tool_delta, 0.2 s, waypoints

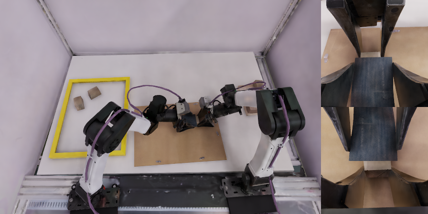R 159 835 414, -89 46 -9, -10 0 100, 38. L 121 802 406, 98 21 7, 7 3 -100, 65. Camera 856, -2 86 51, 100 3 0

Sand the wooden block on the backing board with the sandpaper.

R498499499500497501462 L482501474505494493459
